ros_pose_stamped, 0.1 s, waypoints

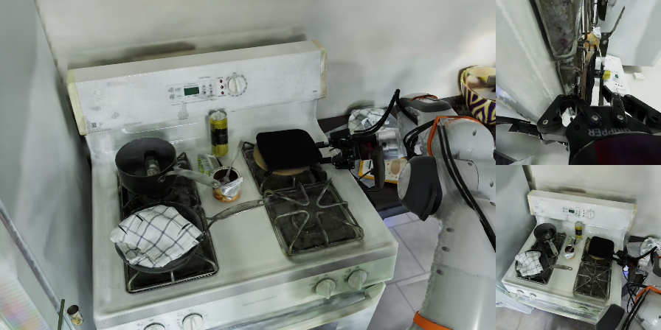R 707 -165 228, 43 86 -28, 11 26 96, 60. Camera -103 363 1039, 69 -25 -68, -33 -94 1
pose: {position: {x: 0.7066, y: -0.1649, z: 0.2278}, orientation: {x: 0.177, y: 0.780, z: 0.583, w: 0.141}}
gripper: {position: 0.0602}

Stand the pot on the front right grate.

pose: {position: {x: 0.6924, y: -0.1817, z: 0.3140}, orientation: {x: 0.169, y: 0.840, z: 0.484, w: 0.178}}
gripper: {position: 0.0597}
